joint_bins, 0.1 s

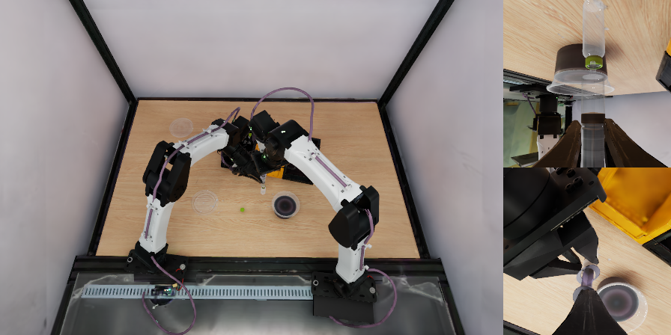R joints 43 111 110 -75 0 14, 306 -19 195, 18 16 -97, 49 -87 -6, 0. L joints -27 124 97 -61 51 -92, 310 -7 109, -34 -69 -63, 89 -45 0, 15. Camera -133 -22 968, 49 5 -87, 11 -99 0

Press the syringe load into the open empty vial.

128 127 124 131 128 128 0 128 128 128 128 128 128 0
